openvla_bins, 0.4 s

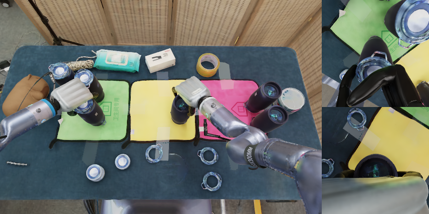R 81 -11 743, -21 48 85, -54 -78 31, 75, tips -10 85 130, -20 146 143, -27 81 91, -40 84 74, -56 80 64. L -273 -8 733, 10 45 89, 71 -66 25, 74, tips 21 81 132, 34 142 144, 34 79 85, 49 83 74, 61 81 59. Camera 865, 0 -35 -94

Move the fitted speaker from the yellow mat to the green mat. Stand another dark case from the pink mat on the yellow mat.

93 136 126 128 128 123 131 128 128 128 128 128 128 128 128 128 128 128 128 128 128 128 85 115 134 127 122 113 137 128 128 128 128 128 128 128 128 128 128 128 128 128 128 128
